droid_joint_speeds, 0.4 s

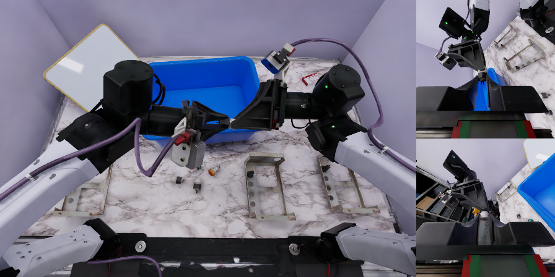R joints 21 78 51 34 -69 59, 235 -30 308, -1 100 4, 60 4 -80, 22. L joints -36 68 63 -14 52 65, 225 4 311, 1 -98 -21, -65 16 -75, 21. Camera -24 32 715, 47 0 -89, 1 -100 1

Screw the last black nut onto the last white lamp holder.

[0.00, 0.25, -0.10, 0.58, -0.10, 1.39, 1.00, 0.00, -0.07, -0.23, 0.16, 0.00, 1.17, 1.00]
